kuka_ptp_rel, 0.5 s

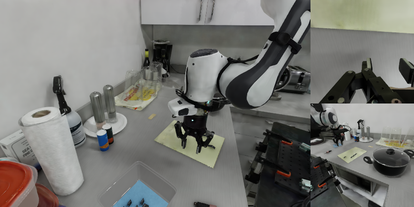R joints 2 20 25 -139 -22 154 -52, 416 240 90, -1 -1 -100, -99 -15 2, 48. Camera 259 645 495, 56 -69 -47, -77 -63 1

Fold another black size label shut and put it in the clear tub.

PTP_REL {A1 -6.48, A2 -2.92, A3 -2.36, A4 -7.43, A5 -0.38, A6 5.36, A7 -7.54}
GRIP(47.7)
